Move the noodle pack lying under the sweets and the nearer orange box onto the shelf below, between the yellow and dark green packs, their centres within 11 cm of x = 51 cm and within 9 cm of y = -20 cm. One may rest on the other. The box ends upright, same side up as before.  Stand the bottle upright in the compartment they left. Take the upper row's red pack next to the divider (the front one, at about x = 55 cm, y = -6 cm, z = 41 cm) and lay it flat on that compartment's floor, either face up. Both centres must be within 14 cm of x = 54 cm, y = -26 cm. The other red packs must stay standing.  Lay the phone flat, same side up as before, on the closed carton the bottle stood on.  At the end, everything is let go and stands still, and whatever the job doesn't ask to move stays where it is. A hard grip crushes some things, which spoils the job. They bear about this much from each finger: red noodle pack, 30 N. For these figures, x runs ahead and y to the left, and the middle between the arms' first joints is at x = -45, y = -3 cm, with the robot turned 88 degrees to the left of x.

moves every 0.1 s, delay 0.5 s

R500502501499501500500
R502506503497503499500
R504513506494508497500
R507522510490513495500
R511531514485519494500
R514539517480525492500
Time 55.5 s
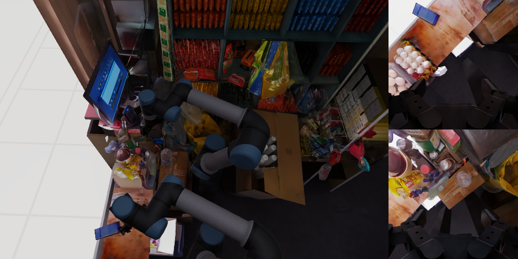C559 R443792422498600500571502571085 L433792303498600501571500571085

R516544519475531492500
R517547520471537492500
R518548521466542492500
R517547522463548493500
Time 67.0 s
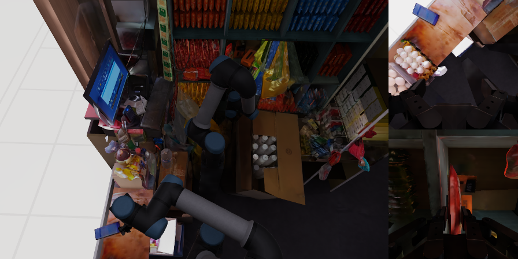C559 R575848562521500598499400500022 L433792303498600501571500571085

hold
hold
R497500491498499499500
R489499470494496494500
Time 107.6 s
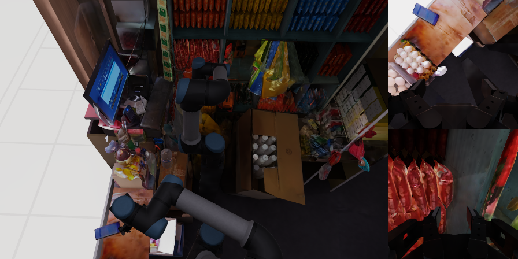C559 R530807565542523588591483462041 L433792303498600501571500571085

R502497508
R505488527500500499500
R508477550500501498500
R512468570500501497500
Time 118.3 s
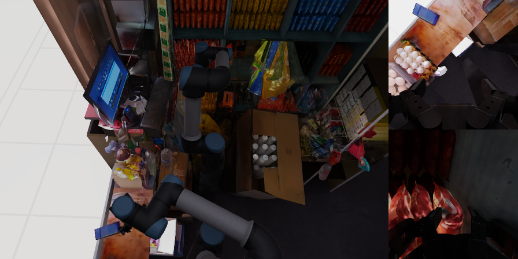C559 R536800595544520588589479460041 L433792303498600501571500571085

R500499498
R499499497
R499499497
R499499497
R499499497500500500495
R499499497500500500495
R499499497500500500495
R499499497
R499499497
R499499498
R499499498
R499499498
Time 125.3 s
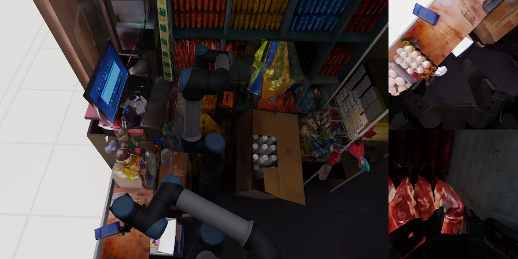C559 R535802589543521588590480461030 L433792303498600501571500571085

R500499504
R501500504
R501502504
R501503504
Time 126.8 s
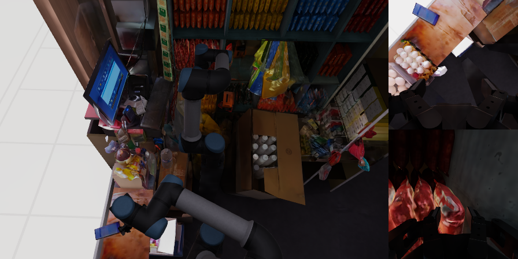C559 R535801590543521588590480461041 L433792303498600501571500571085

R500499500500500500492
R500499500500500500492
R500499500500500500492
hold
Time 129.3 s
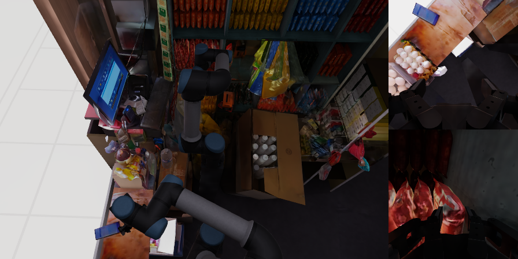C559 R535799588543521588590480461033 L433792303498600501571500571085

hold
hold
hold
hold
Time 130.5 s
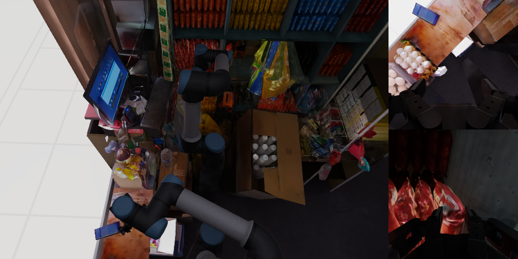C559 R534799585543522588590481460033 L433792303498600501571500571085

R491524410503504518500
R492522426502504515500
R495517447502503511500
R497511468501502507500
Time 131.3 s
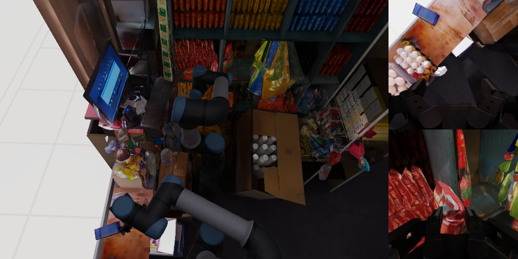C559 R529805539541530586588512454033 L433792303498600501571500571085

hold
hold
hold
hold
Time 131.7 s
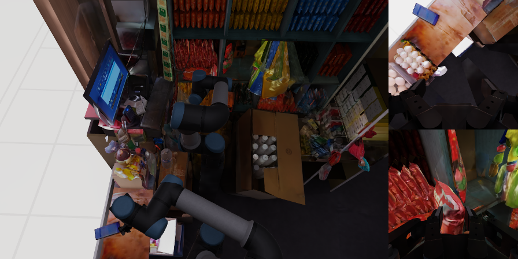C559 R529807533540531586587516453033 L433792303498600501571500571085

hold
R504504502500501501500
R515514504499502505500
R531529506498505512500
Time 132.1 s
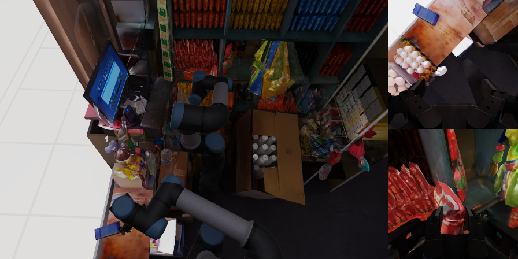C559 R529807532540532586587517453033 L433792303498600501571500571085

R549545505498507519500
R563557503498510526500
R570563498499512531500
R570562493500514533500
R563555489501513531500
R549542489501511525500
R532528492501508517500
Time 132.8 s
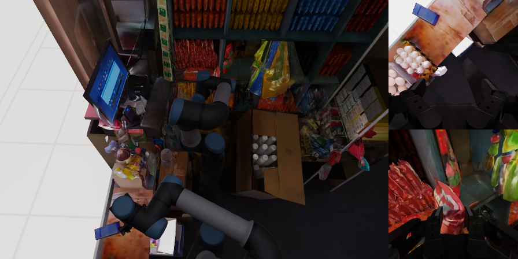C559 R535812533541536584583523450033 L433792303498600501571500571085

R518517495501505510500
R509509497500502505500
R504505499
R502503499
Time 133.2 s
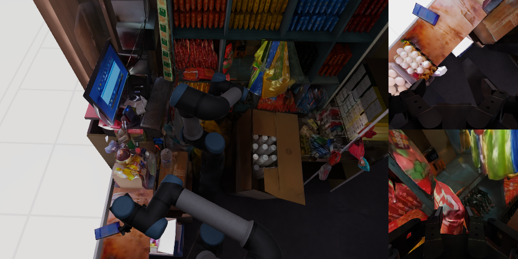C559 R552827532539546580569543442033 L433792303498600501571500571085

R501503500
R500502500
hold
hold
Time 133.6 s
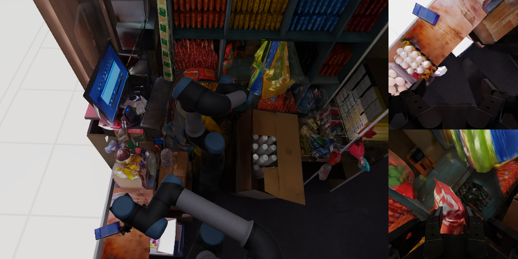C559 R558832531537550578561550439033 L433792303498600501571500571085

hold
hold
hold
R501499503501501501500
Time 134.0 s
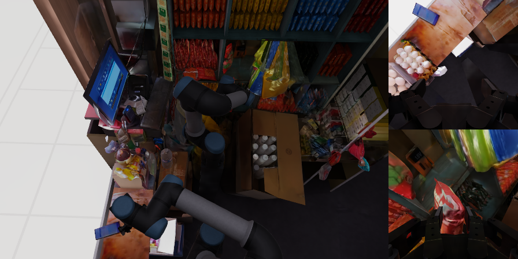C559 R558832531537550578561551439033 L433792303498600501571500571085

R505498513503502504500
R512496528506503509500
R520494546510505515500
R528493565513506520500
R534495581516507525500
R538499593518508529500
R540505601519509533500
R540512605519509535500
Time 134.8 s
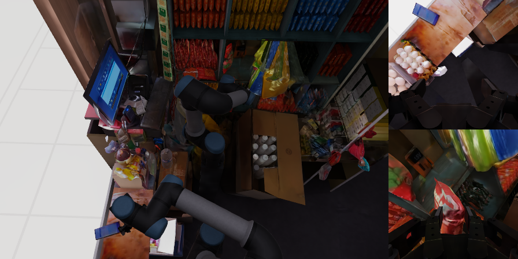C559 R559832533536550579558554439033 L433792303498600501571500571085

R538518605518508536500
R535524601517507535500
R531527593515506533500
R526528582513505530500
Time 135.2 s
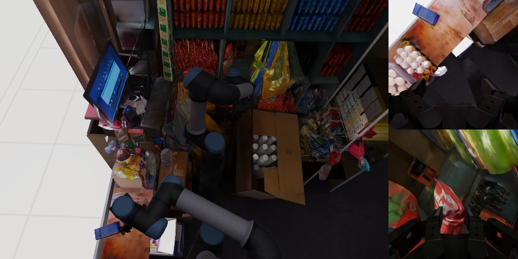C559 R567831551532547582543571443033 L433792303498600501571500571085

R521526567511504525500
R515521550508503519500
R509514532505502512500
R505508519503501507500
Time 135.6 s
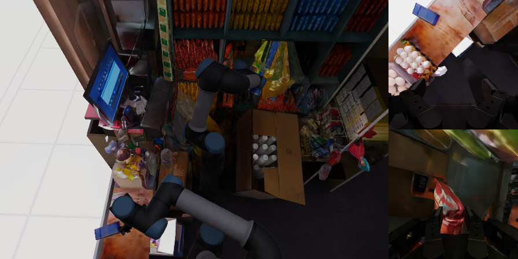C559 R576835575525542587515587453033 L433792303498600501571500571085

R502503510502501504500
R501501506
R501499504
R500499503
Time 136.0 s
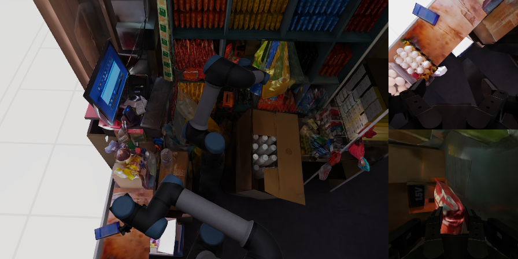C559 R582842592519539590494592462033 L433792303498600501571500571085

R500499502
hold
hold
hold
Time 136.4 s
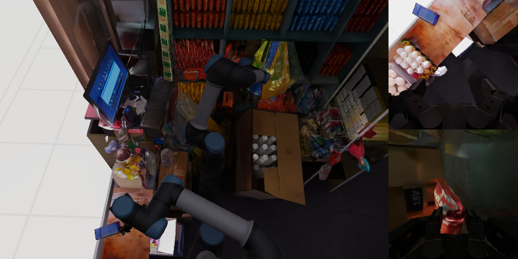C559 R583843595518538591489592463033 L433792303498600501571500571085

hold
hold
R500504500
R500508501
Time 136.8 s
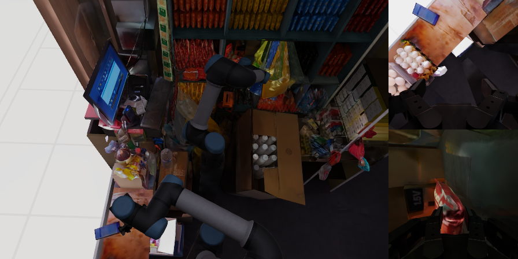C559 R583843596518538591489593464033 L433792303498600501571500571085

R500508501
R500507501
R500505500500500500508
R500503500500500500508
R500501500500500500508
R500501500500500500508
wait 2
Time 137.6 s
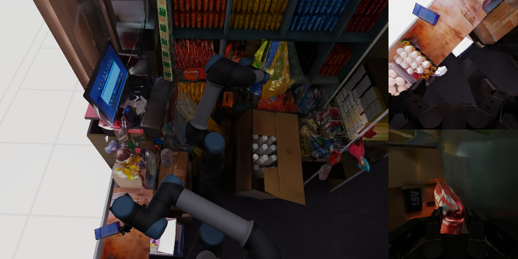C559 R583845596518537591489593464033 L433792303498600501571500571085

hold
hold
hold
hold
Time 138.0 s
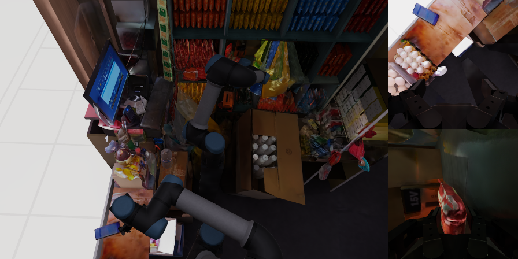C559 R583845596518537591489593464041 L433792303498600501571500571085

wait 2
R499498494
R498497490
R497495486
R498494486
R499493486
R499492487
R500492487
R500492488
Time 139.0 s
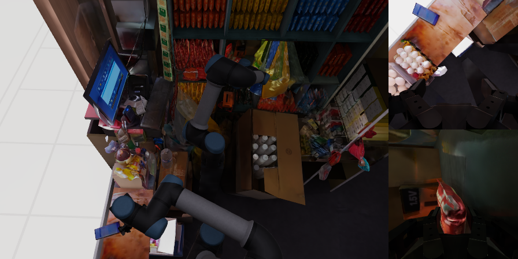C559 R582846596518538591489593464041 L433792303498600501571500571085

R500492489
R500492490
R501493492
R501493493500500499517
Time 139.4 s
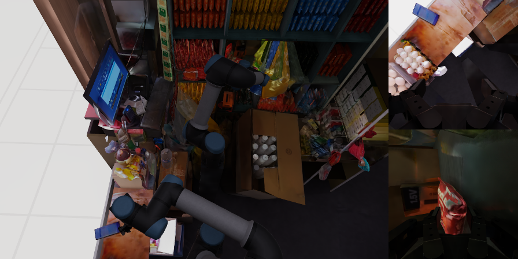C559 R581845592518538591489592464041 L433792303498600501571500571085

R501492494500500499517
R501492494500500499517
R501492494501500499517
R501493494501500500505
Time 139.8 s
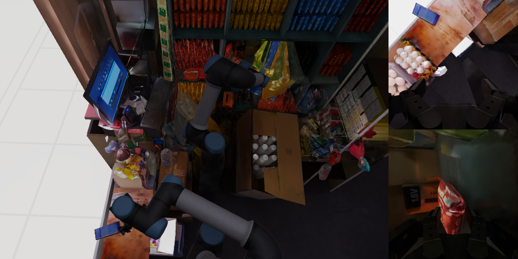C559 R581844589518538591488592463041 L433792303498600501571500571085

R502493495
R502493495
R502493496
R502493496
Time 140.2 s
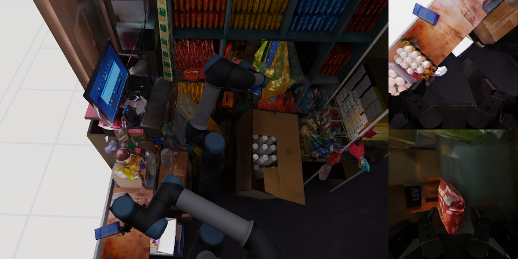C559 R581844588518538591489592463052 L433792303498600501571500571085

R502494496
R502494496
R501494496
R501494496
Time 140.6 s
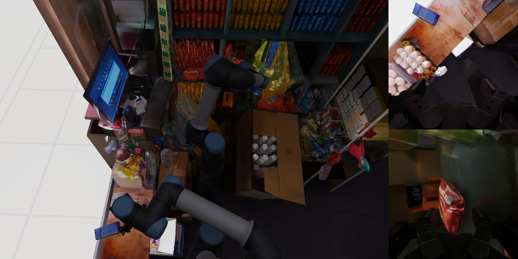C559 R580843586518538591489592463058 L433792303498600501571500571085

R501494496
R502494496
R502494496
R502494497
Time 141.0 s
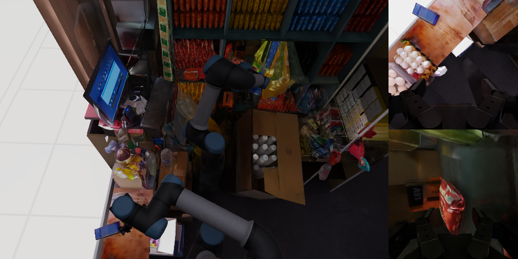C559 R580842585518538591489592463058 L433792303498600501571500571085

R502494498
R502495498
R502495499
R502496499
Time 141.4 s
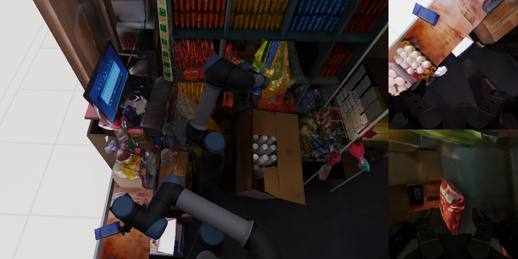C559 R580842585518538591489592464058 L433792303498600501571500571085

R501497500
hold
hold
hold
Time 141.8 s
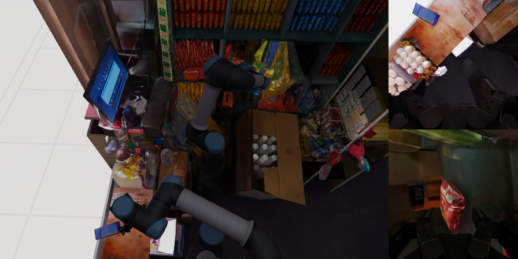C559 R580841584518538591489592464058 L433792303498600501571500571085

hold
hold
R497501496500499500500
R488503483500496501500
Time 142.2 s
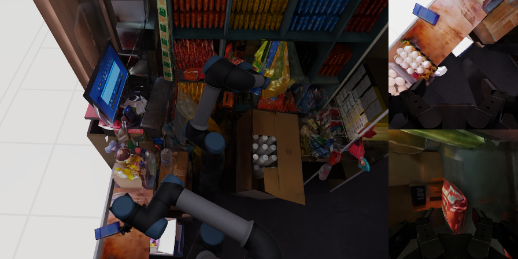C559 R581840584518537591489593464058 L433792303498600501571500571085

R474505464500491502500
R456506442501486503500
R436505421503481505500
R417503405505477506500
R431502422505481505500
R419499416507480505500
R409495413509480506500
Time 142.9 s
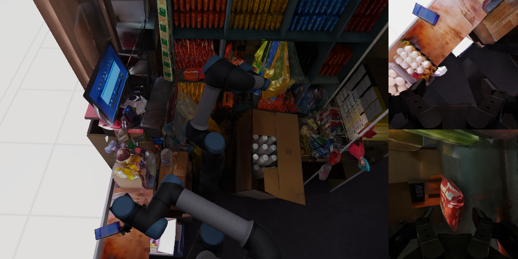C559 R578841580515538591489592464058 L433792303498600501571500571085

R398492409510479506500
R418492429509484505500
R419490434509485505500
R428490444509487504500
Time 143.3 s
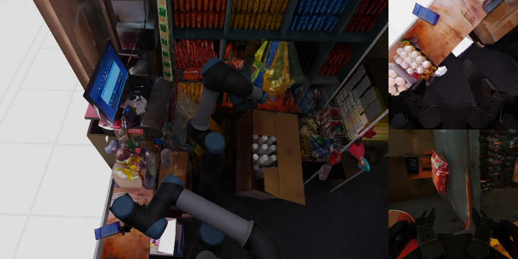C559 R564842563500536593491593464058 L433792303498600501571500571085

R441491455508490504500
R458494469506493502500
R474496481504496501500
R487498490
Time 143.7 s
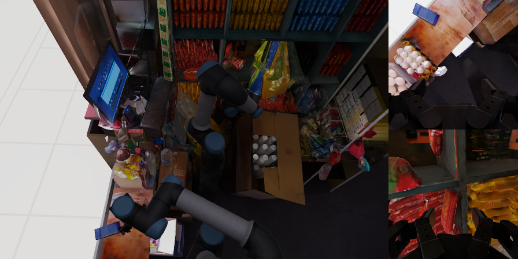C559 R540841541481528594492595470058 L433792303498600501571500571085

R494499495
R497500498
hold
hold
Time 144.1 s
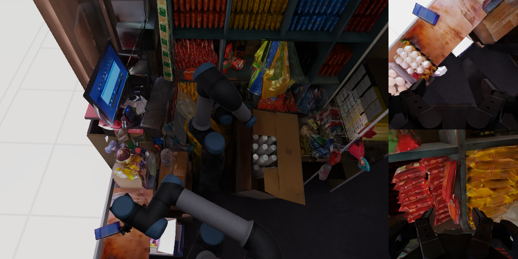C559 R525838529472521594492597475058 L433792303498600501571500571085

R497500500501498500500
R488498501504494497500
R473496500508487493500
R455495498515479488500
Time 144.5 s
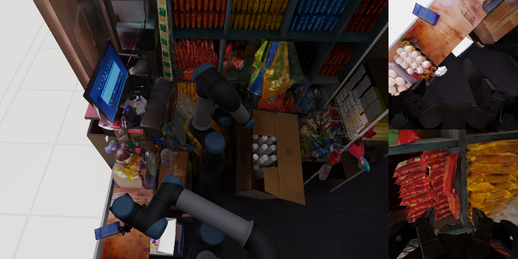C559 R523838528471520594492597477058 L433792303498600501571500571085

R436494493522470483500
R418494485529461479500
R403497472535454476500
R392502456542448474500
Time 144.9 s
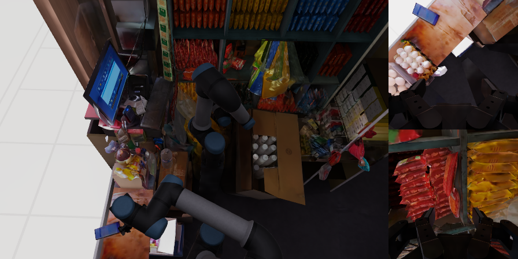C559 R522838528469519593493597478058 L433792303498600501571500571085

R387509437548443473500
R388518418553439474500
R416518431541452481500
R423526418544450483500
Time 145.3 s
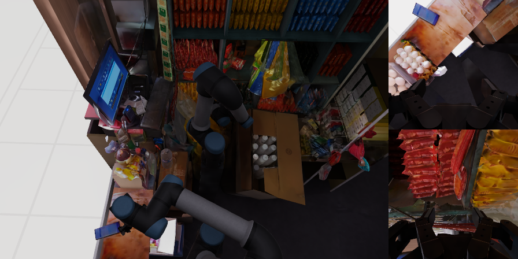C559 R508836526451509586509599495058 L433792303498600501571500571085

R432535407546448486500
R439546392551443487500
R456539412540454491500
R467546406542452493500
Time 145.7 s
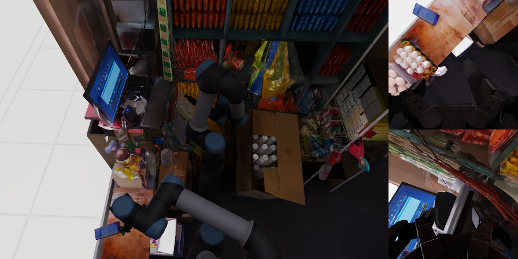C559 R481837514418497556524589539058 L433792303498600501571500571085

R478552405541451495500
R488559402543448497500
R498564404543447499500
R507563413539449500500
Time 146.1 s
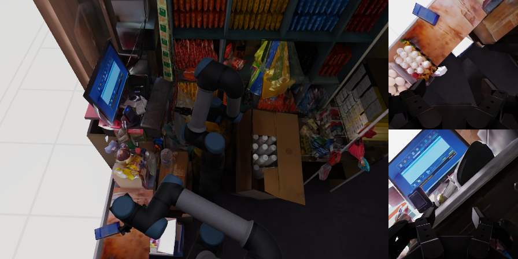C559 R463844492401496515509563577058 L433792303498600501571500571085

R513558427534454501500
R515549443527462502500
R513537461519472502500
R509524476512482501500
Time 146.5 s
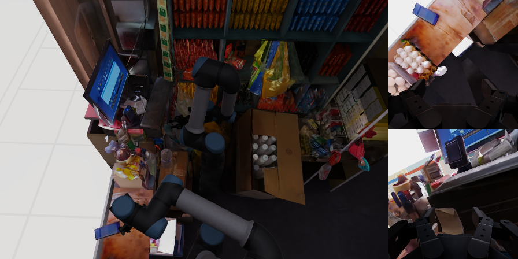C559 R456856469404504473476533591058 L433792303498600501571500571085

R505514487506490501500
R503508494503495500500
R501504497
R500503499
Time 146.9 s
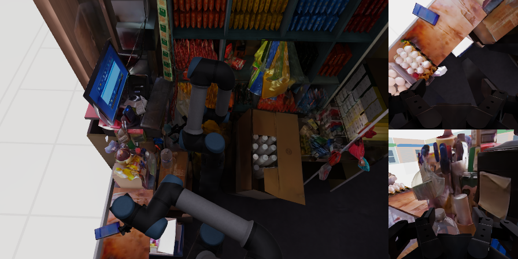C559 R458869451419515444444509583058 L433792303498600501571500571085

hold
hold
hold
hold
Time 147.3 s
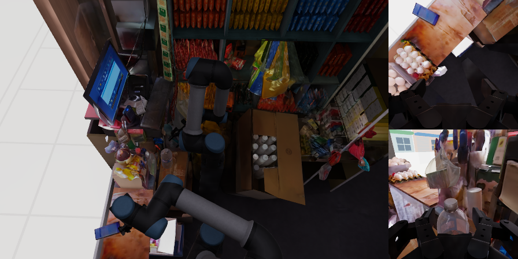C559 R460874446428521434433500574058 L433792303498600501571500571085

hold
hold
hold
R488504489
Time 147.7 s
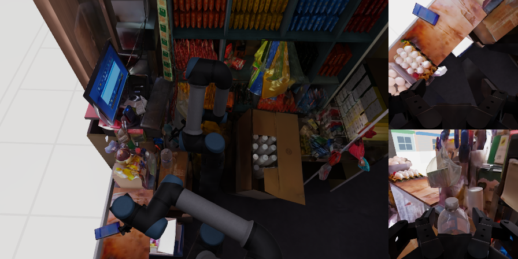C559 R460875445428521434432500574058 L433792303498600501571500571085

R467512466
R457515454
R463513458
R474509469
R486504481
R493502490
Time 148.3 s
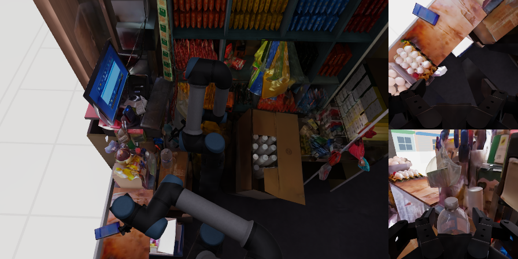C559 R460875445428521434432500574058 L433792303498600501571500571085

R497500494
R499500497
R500500498
hold
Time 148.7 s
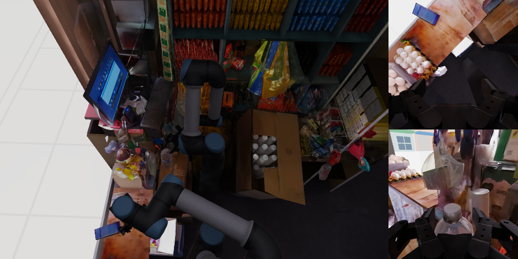C559 R450879436428521434432500574058 L433792303498600501571500571085

hold
R500500500500500500460
R500500501500500500460
R500500501500500500460
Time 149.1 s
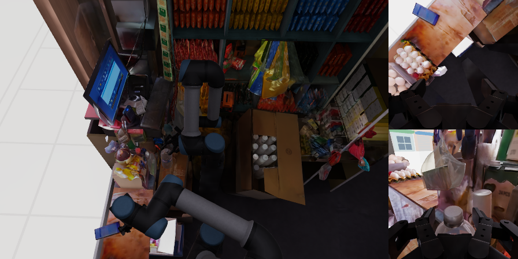C559 R449879434428521434432500574058 L433792303498600501571500571085

hold
R500500501500500500460
R500500501500500500469
R500500501500500500470
